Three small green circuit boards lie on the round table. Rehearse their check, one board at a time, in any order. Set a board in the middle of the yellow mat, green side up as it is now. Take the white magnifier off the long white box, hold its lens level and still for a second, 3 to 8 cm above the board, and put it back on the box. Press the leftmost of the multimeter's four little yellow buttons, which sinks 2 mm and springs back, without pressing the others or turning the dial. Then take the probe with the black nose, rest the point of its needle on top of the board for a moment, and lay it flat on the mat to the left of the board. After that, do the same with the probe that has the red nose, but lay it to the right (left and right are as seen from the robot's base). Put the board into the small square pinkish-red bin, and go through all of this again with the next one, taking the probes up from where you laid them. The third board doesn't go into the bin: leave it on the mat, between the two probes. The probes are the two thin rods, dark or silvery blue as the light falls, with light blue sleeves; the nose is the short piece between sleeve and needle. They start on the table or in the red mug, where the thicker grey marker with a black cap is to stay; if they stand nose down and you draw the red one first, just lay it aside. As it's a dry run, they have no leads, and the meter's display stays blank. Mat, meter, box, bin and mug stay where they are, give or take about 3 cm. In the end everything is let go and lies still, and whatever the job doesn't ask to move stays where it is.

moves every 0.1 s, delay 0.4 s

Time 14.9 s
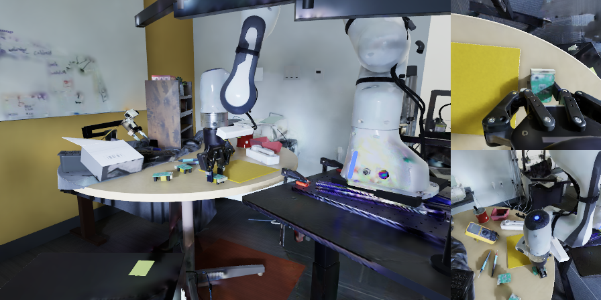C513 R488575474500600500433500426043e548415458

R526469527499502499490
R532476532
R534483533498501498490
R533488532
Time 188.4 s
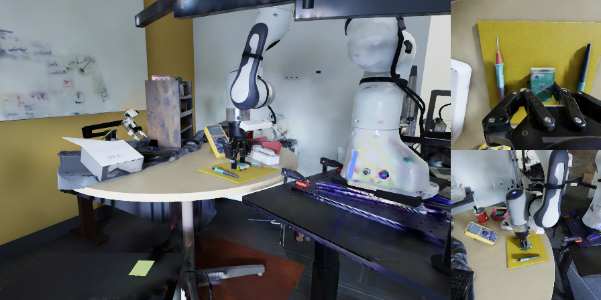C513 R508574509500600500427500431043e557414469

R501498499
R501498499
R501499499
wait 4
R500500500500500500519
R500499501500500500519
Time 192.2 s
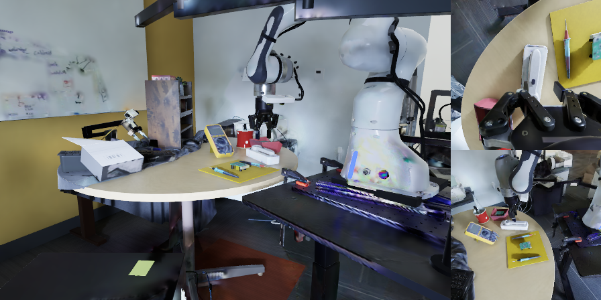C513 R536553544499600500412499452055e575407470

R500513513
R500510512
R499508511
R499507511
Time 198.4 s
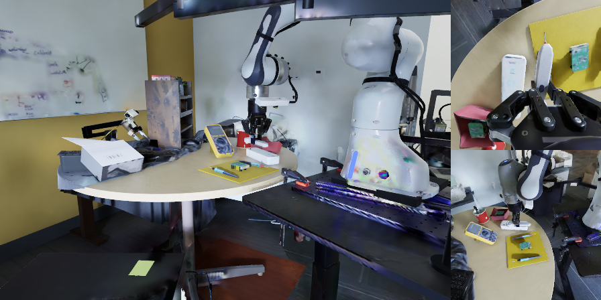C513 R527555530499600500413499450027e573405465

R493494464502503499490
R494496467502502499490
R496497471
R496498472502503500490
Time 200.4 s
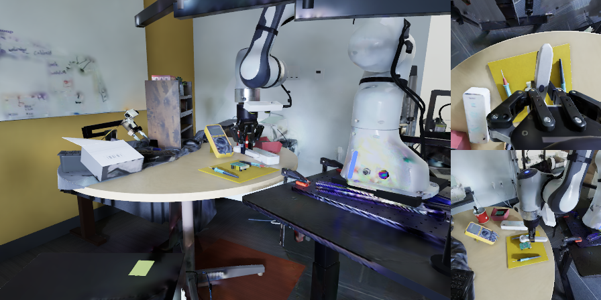C513 R515557497499600499413499451027e571402454

R502498501
R502498502
R501498502
R501498501
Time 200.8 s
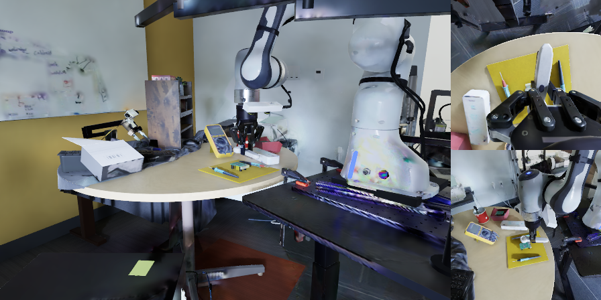C513 R515558496500600500412500452027e571402454

R500498500
hold
hold
hold
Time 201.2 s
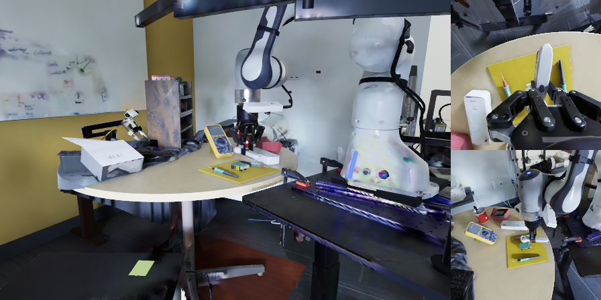C513 R516558496500600500412500453027e571402454

hold
hold
hold
hold
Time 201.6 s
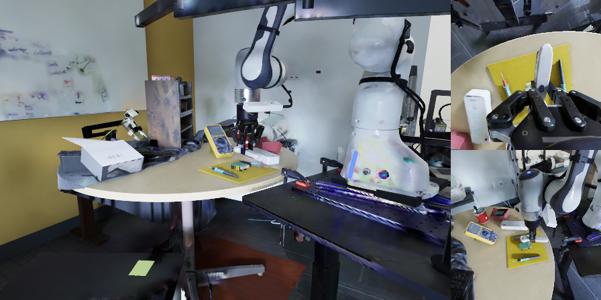C513 R515557496499600500412500453027e571401453

hold
hold
hold
hold
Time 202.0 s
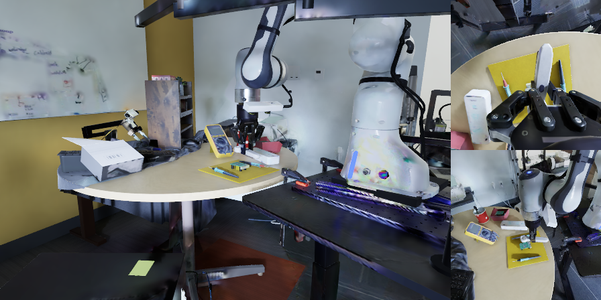C513 R516557496499600500412500452027e571401453

hold
hold
hold
hold
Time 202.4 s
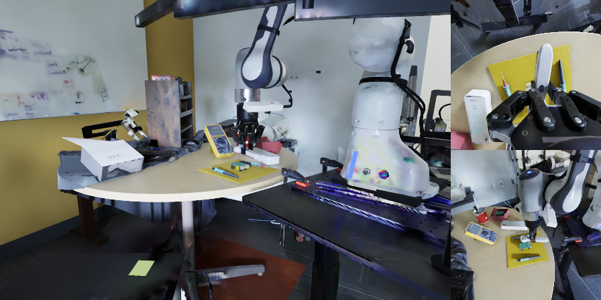C513 R516557496499600500412500452027e571401453

R506499513
R511497525
R515496537
R517495544
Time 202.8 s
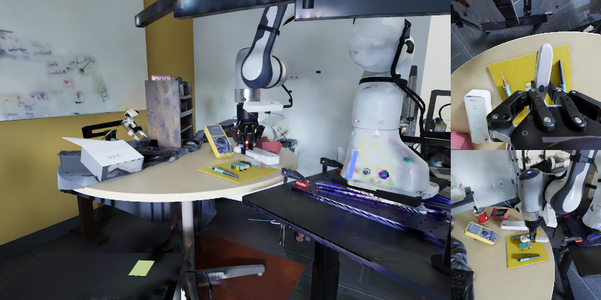C513 R516557496499600500412500452027e571401453

R517496546
R516497545
R515500544
R514502544
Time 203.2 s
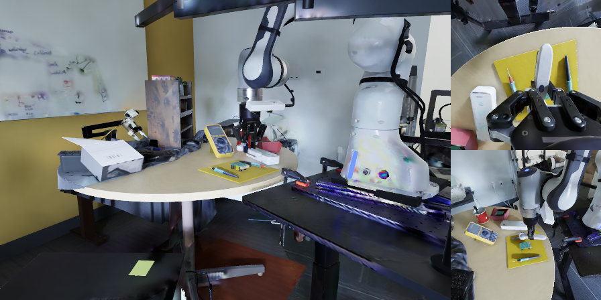C513 R519556502499600501412500453027e572401454

R513505544497500499490
R513507545
R512508545
R511510545
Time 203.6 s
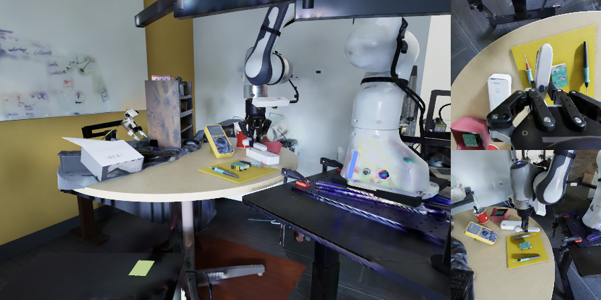C513 R525554515499600502412501453027e575402457

R511512545
R511514545
R510517543498500501490
R509520538
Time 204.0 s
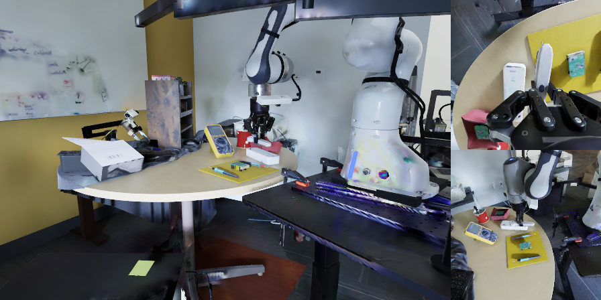C513 R530553528501600502412501453027e575403462

R506520531
R502523522
R498524515
R496524510
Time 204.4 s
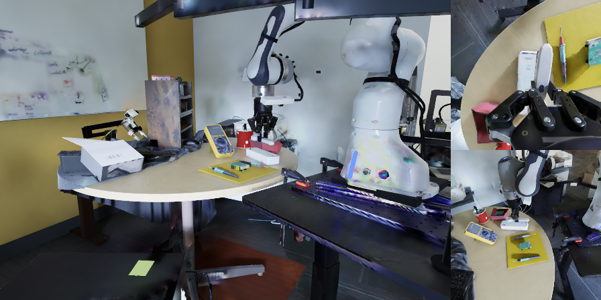C513 R535554540501600502411502453027e575406468

R495522509
R495519509
R495518508
R495518508
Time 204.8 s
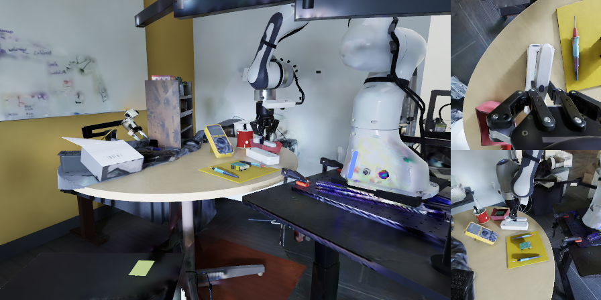C513 R538558545501600501411502454027e573409473

R495517507
R495516507
R495515507
R495513506
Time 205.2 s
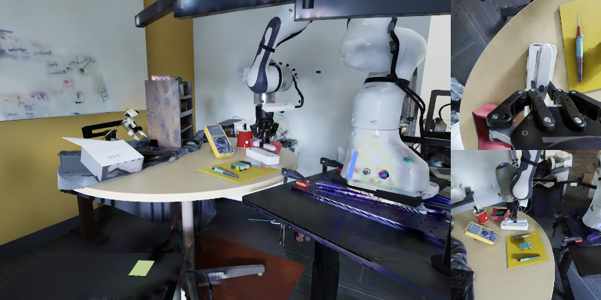C513 R538562546502600500412502453027e572411475

R495511506
R495510506
R495509506
R495509506
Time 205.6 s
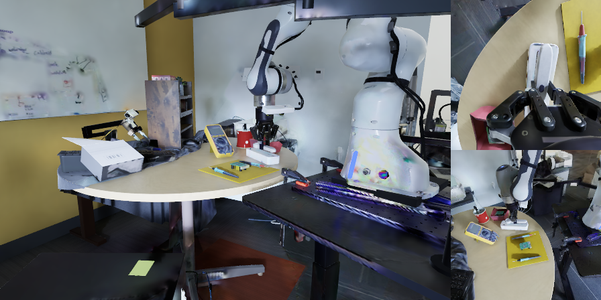C513 R538564546502600500412502453027e571412477

R496509505
R496507503
R497504502
R497501500
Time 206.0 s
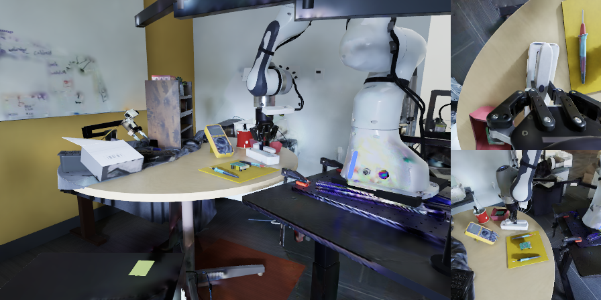C513 R538564546501600500412501453027e571413477

hold
hold
hold
hold
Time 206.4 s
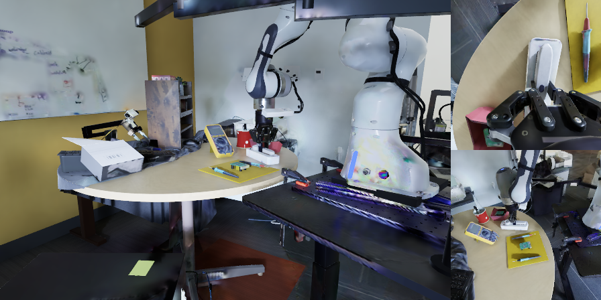C513 R537567547500600500412500453027e570414479

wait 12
R501499499500501500522
R500499500500501500522
R500499500500501500522
R500499501500501500513
R499483502
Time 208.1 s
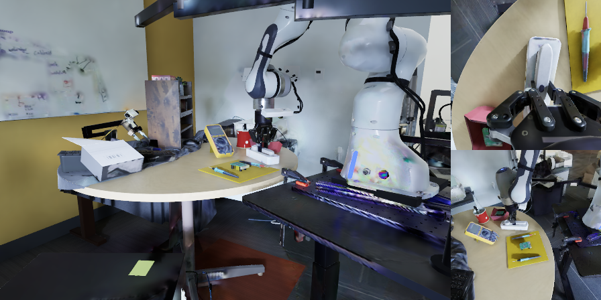C513 R536567548500600500412500453027e570414479

R498469503
R491458505500500500460
R484451507499500499460
R475453510499499499460
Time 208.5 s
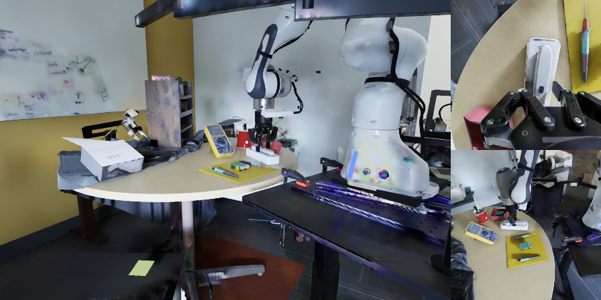C513 R537567547500600500412500453049e570414479

R467459514499499499465
R462467516499500499475
R460474518499500498485
R459479520499500498494
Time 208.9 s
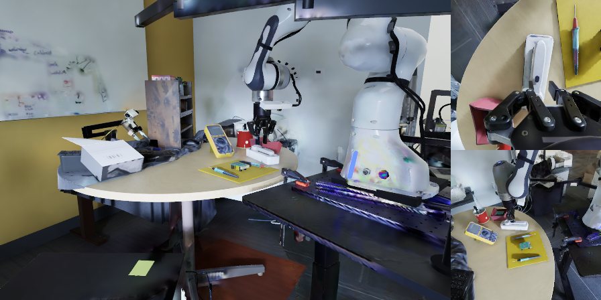C513 R535559549499600500412499453036e572411475

R458483523
R456487525
R455491527
R454494528500500497500
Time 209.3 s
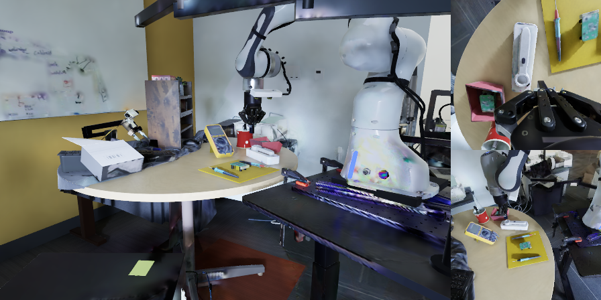C513 R525547552498600500413498451000e572409472

R454496528500500497500
R454498529500500496500
R455499529500500496500
R467501524500501496500
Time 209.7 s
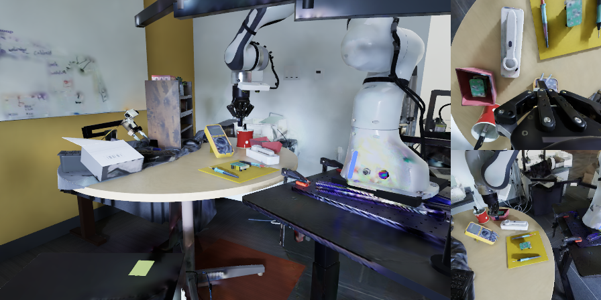C513 R511540557497600500413497450000e568411473

R471504523500501496500
R475505522500501496500
R476505521501500496500
R480505518501500496500
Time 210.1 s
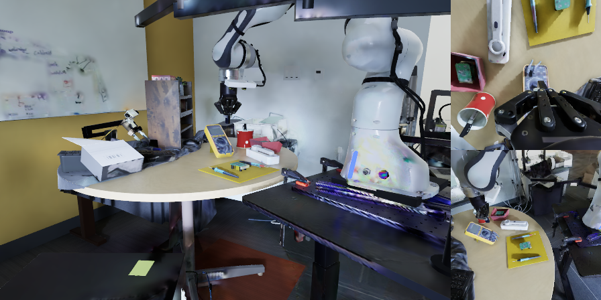C513 R497538562496600499414497449001e563416477

R484509515501501496500
R488512513501501496500
R491513512501501496500
R492513511501501496500
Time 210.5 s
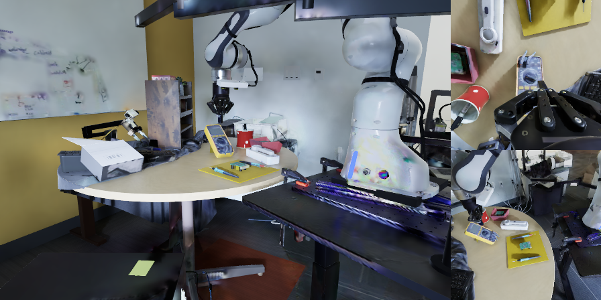C513 R490538566496600499414496449001e559421481

R493511510501501496500
R493511510501501496500
R494510509501501496500
R495509508501501495500
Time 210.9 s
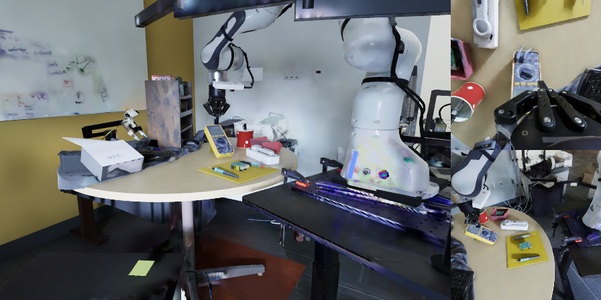C513 R486540568496600499414496449000e556425483

R497507507501501495500
R498505507501501496500
R500503507501501496500
R501503506501501496500
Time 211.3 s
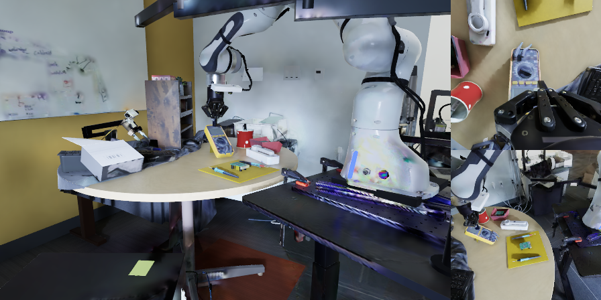C513 R484542569496600499414496449000e555427484

R501503506501501496500
R501503506501501496500
R501503505501501496500
R500503504501500497500
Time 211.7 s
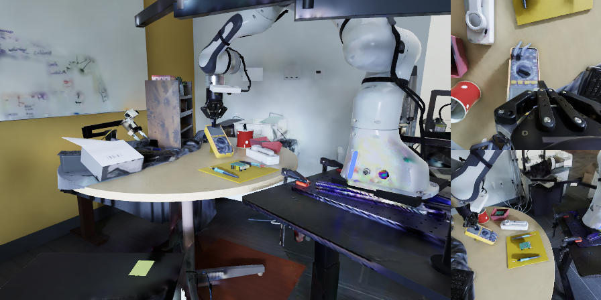C513 R483543569496600499414496449000e554429485

R500502503
hold
R502499501
R502499500
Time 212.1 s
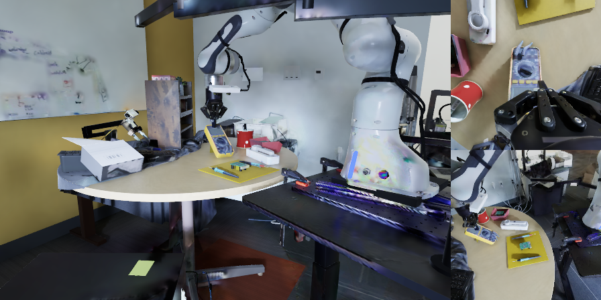C513 R483543570499600499414498449000e554430485

R502498499
R501499499
R501499498
R501499498
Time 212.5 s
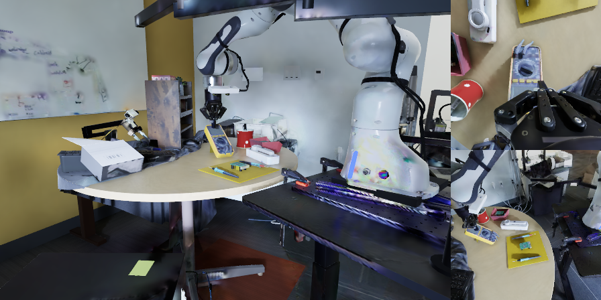C513 R483544571500600499414500449001e553431486

R501499498
R501499498
R501499498
R501499499
R501499499
R501499499
R501499499
R501499499
R501499499
R503508495500501500500
R504516491
R504520490500502501500
R500520496
R497518501502502502500
R495516505502502502500
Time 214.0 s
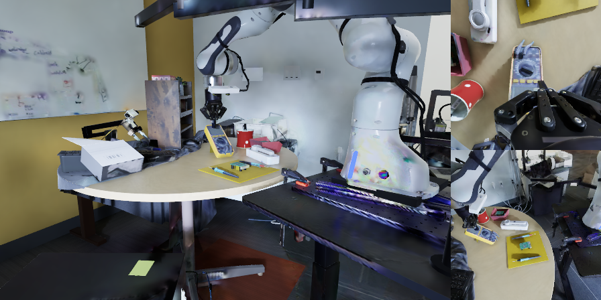C513 R484544570501600499414500449001e553431485

R493513506502502502500
R492513508502502502500
R491513510502502502500
R491513510502502502500
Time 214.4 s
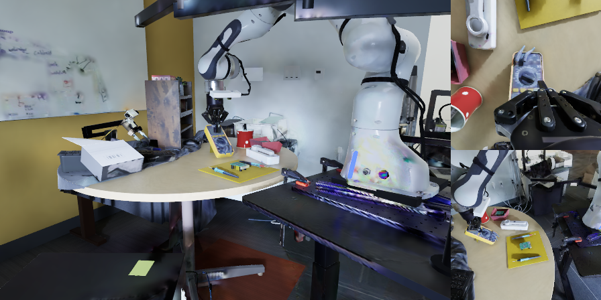C513 R485549568501600498414500449001e553431485

R490512511502502502500
R489511511502502502500
R489510512502501502500
R489510512
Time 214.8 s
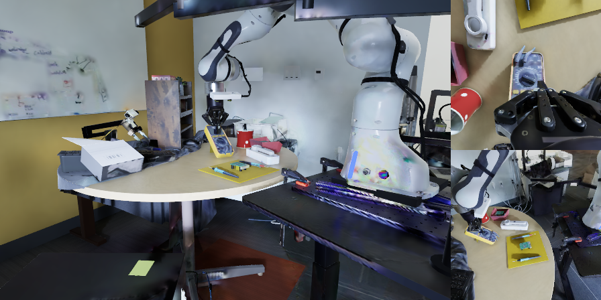C513 R486551568502600498413500450001e552431486

R489509511
R489509511
R489509511
R490509511
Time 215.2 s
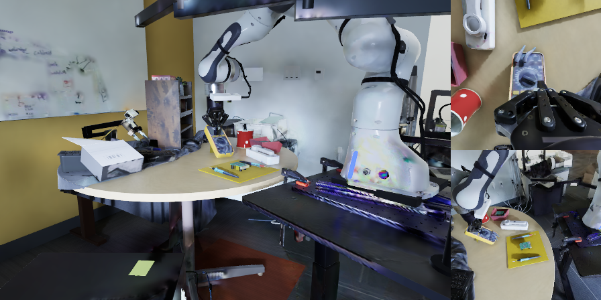C513 R486552568502600498413500450001e552432486

R490509511
R490509510
R490508510
R490508510
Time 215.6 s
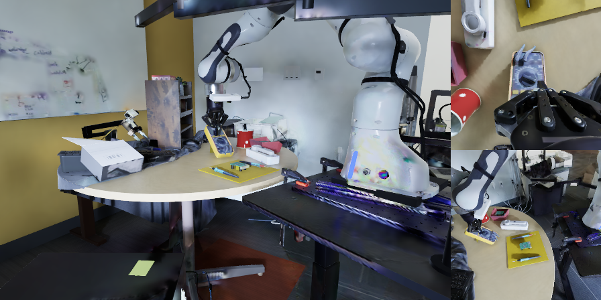C513 R485552568501600498413500450001e552433486

R491508510
R492507508
R494506506
R496503503
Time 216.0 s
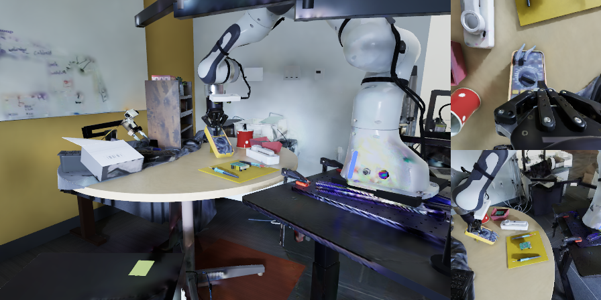C513 R485553569501600498413500450001e551433487

R500500500500500500500
hold
hold
hold
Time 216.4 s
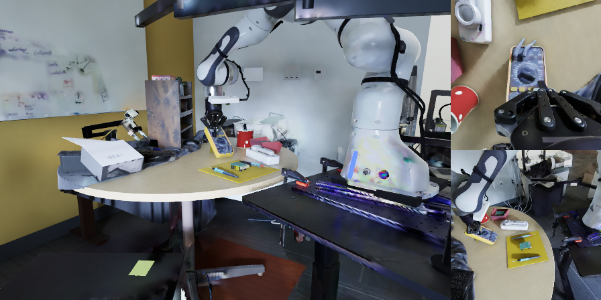C513 R483554571500600500413500450001e551435488

R504489492
R508479484
R510475471500498500536
R512473457500497500536
R514478447500496500533
R515482440499496500524
R516488438499496500514
R516491437499496500505
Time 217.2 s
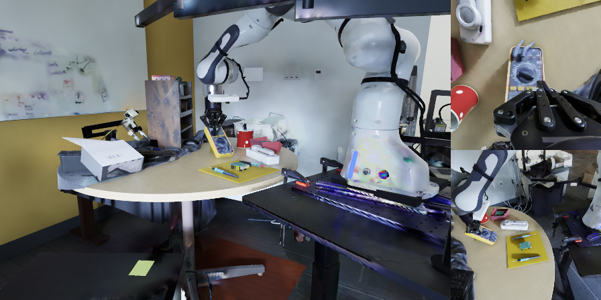C513 R483552569500600500414500450008e551433486

R516493438500496500500
R516494438500495500500
R516495439500495500500
R516495440500495500500
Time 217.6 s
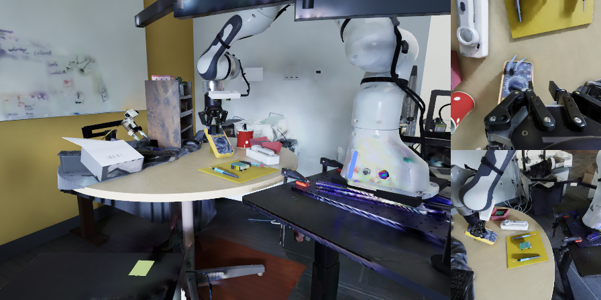C513 R483549556500600500416500446037e553425480

R516496441501495500500
R515497442501495500500
R515499442501495500500
R515500443501495499500
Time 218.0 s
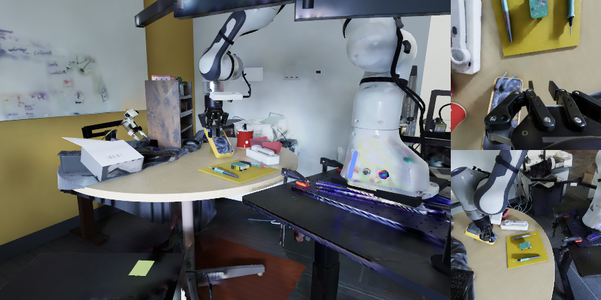C513 R484550541500600499418499443036e555418473

R515502444501495499500
R514503445501495500500
R514505446501496500500
R514507448501496500500
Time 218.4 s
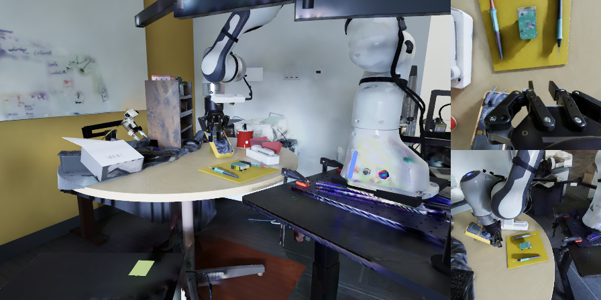C513 R485552527500600499421499439036e556414468

R514503462501497500500
R513505467501496500500
R512505471501496500500
R511506472501497500500
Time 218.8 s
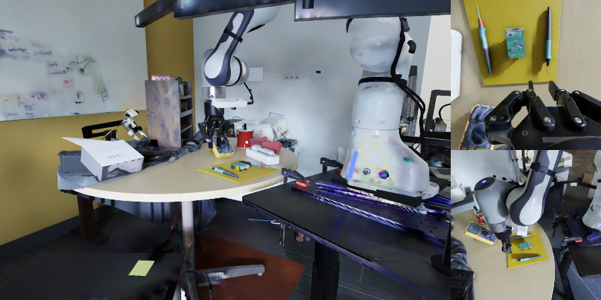C513 R486556513500600499423500436036e557412464

R510504477
R509506482
R508507487500498500500
R507508490
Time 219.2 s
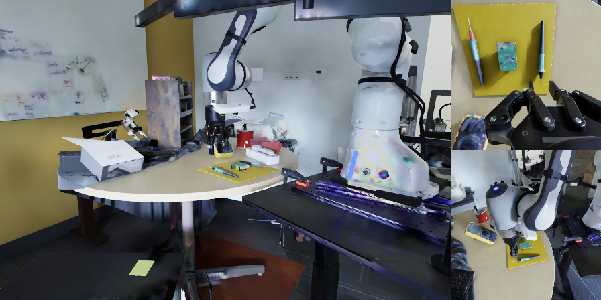C513 R487560505500600499425500434036e556411462

R506509491
R506510491
R505509491
R505509491
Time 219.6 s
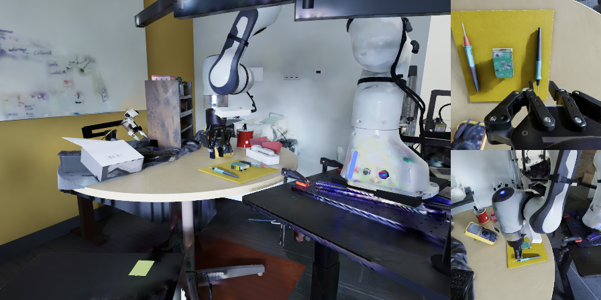C513 R488562501500600500426500433036e555411461

R505507492501498500500
R505504493
R505501494
R505499494
